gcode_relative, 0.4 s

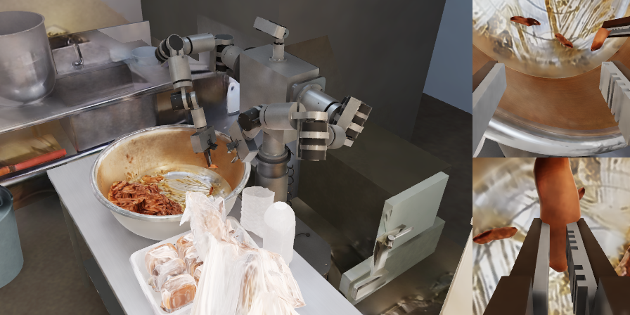R 301 -66 198, -1 35 -94, 82 54 20, 7. L 301 111 338, 13 -51 -85, -16 -86 49, 40. Camera 1127 1361 1354, -46 -68 -56, -83 56 0

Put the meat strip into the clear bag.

T1 G91 G1 X11.1 Y65.2 Z73.9 A3.6 B-12.9 C28.4 S0.0
T2 G91 G1 X2.5 Y-35.4 Z-13.8 A-11.5 B-0.3 C-3.8 S39.3
